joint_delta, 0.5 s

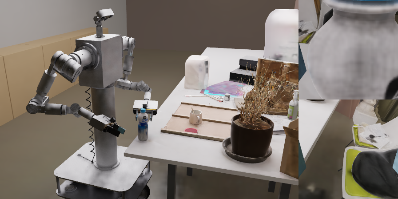R joints 59 -85 72 118 -48 -26 -152, 315 -407 181, 93 1 -36, 12 -95 30, 82. L joints -87 -113 136 -89 -28 44 48, 341 -121 149, 23 -93 -30, -97 -24 1, 82. Camera 941 -1678 878, -32 88 -34, 94 34 0

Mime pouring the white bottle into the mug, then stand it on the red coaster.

R500500496504499495498500 L500500500500500500500492
